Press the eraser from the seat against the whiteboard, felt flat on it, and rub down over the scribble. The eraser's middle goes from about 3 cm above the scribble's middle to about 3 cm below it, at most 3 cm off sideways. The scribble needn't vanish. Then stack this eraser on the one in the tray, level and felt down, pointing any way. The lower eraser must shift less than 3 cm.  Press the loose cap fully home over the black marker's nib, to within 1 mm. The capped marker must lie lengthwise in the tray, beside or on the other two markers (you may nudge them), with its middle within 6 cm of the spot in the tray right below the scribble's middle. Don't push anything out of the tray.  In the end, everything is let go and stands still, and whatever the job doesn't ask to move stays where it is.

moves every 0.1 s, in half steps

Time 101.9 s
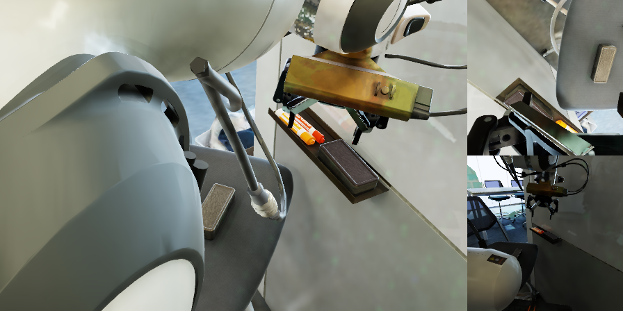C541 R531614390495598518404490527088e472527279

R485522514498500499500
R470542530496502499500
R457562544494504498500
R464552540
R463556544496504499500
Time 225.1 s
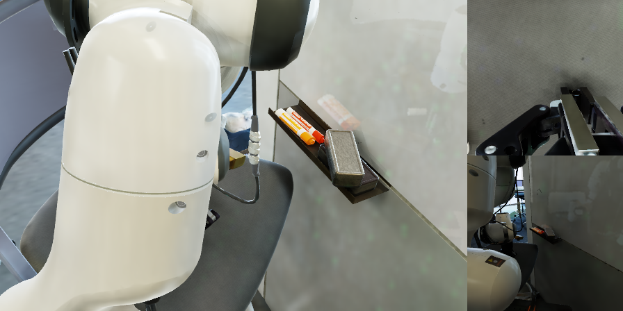C541 R479700416498600497578500437017e489542350

R541470498505514498490
R535470498505510498490
R529470497507508498490
R524470498507506498490
R522470497507504498490
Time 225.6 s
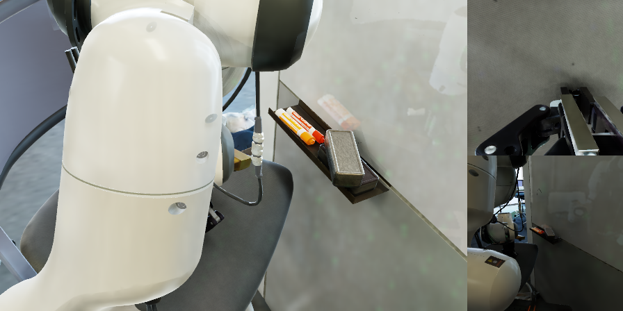C541 R481700416498600498575500434017e490542349

R522470499505504498490
R520470499505502498490
R520470499
R519470500504498495490
R519470500502496494490
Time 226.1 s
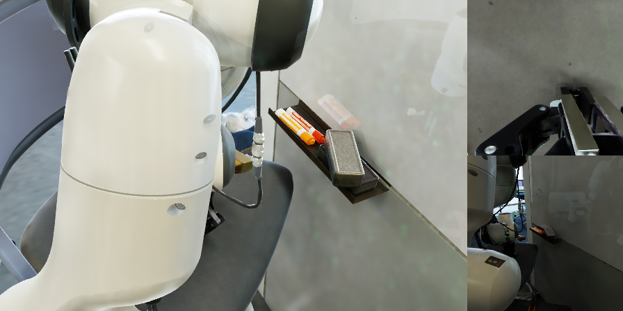C541 R481700415497600499574502432017e490542349

R519470500502496494490
R519470500502496494490
R532470494502502494490
R544472490502506494490
R555472483502512494490
R562472482502514494490
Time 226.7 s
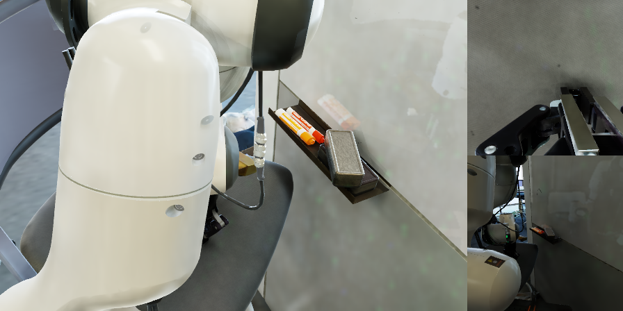C541 R484700413497600499572501430017e490541348

R566472481502516494490
R567472484503518497490
R569470484503520497490
R574470482502520494490
R576470483502518494490
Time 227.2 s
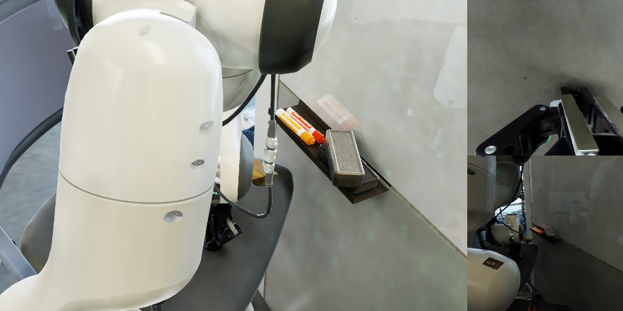C541 R492700409497600499564501423017e492540346

R574470484502518494490
R571470485504518495490
R571470485504520495490
R570470487504520495490
R570470487504520495490
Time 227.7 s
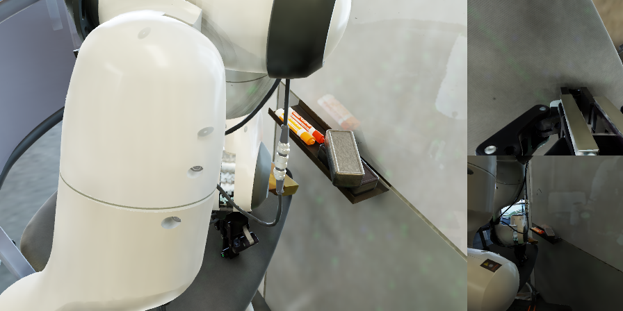C541 R500700405497600498555500417017e494540344

R572470488505520493490
R575470486505520493490
R577470485503520492490
R588470478502522494490
R598470475500522494490
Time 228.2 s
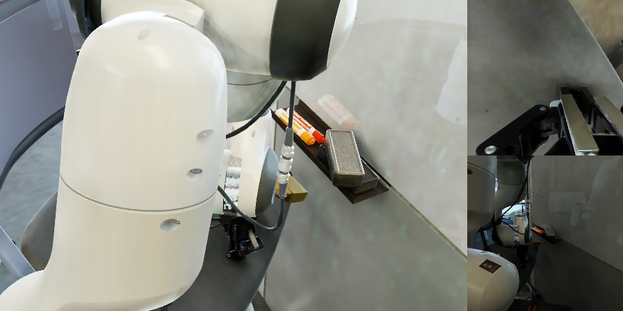C541 R502700404496600500548502412017e495540343

R606470472501522492490
R606470470501520492490
R599472472501518492490
R592472473501516492490
R586472473500516494490
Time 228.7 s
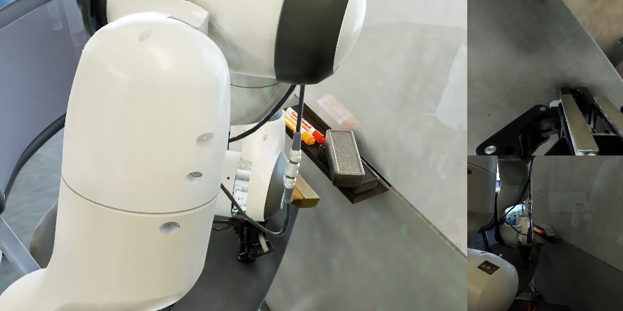C541 R507700402496600500543502410017e496539343

R500500500500500500490
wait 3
R499500502498500499490
R499500502496500499490
R499498502494500498490
R499498502493500495490
R499498502489500494490
